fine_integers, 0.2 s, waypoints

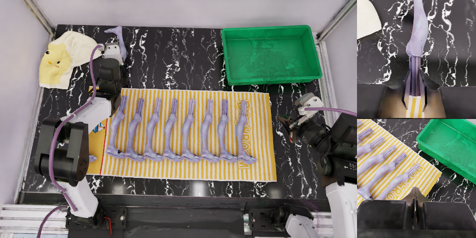R 302 -271 201, 75 49 -44, 58 -81 10, 0. L 527 264 56, 86 8 -51, 11 -99 2, 16. Camera 63 40 911, 31 0 -95, 1 -100 1
30192,-27149,20070,-23278,-8354,-15088,0,52666,26424,5586,-26922,-1592,-15424,1644

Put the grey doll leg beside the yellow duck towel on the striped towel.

30183,-27134,20062,-23273,-8355,-15081,0,52629,26417,5459,-26822,-1673,-15476,0
